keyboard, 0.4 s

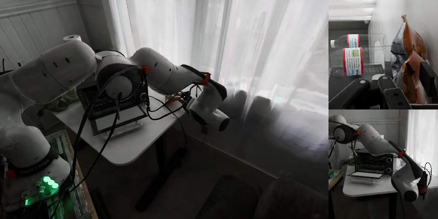R 62 588 818, -47 17 86, 8 98 -15, 36. Camera 647, -4 63 77, 100 6 0

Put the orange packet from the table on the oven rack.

> a2 f3 w4 k1 l1 x1
